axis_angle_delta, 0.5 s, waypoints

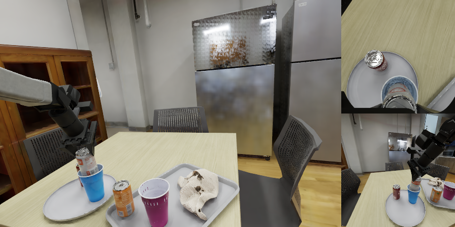R 467 116 195, 57 14 -81, 24 -97 0, 55. Camera -37 -338 453, 94 23 -23, 21 -97 -11

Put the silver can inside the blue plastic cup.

position: 1.4 0.1 -6.0; rotation: -0.25 0.97 0.00 6.0; gripper: 1.4
